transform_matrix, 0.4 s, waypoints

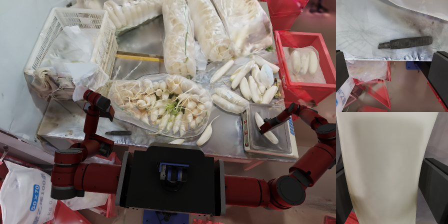R 424 -578 141, -6 8 -100, 51 -85 -9, 52. L 386 429 204, 3 0 -100, -3 -100 0, 78. Camera -104 13 1317, 45 3 -89, 9 -100 1
right matrix: 0.856 0.513 -0.055 0.424 0.516 -0.853 0.075 -0.578 -0.008 -0.093 -0.996 0.141; gripper: 0.052
left matrix: 0.999 -0.028 0.027 0.386 -0.028 -1.000 -0.005 0.429 0.027 0.004 -1.000 0.204; gripper: 0.078

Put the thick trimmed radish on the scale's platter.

right matrix: 0.999 -0.005 0.042 0.448 -0.005 -1.000 0.001 -0.684 0.042 -0.001 -0.999 0.139; gripper: 0.011
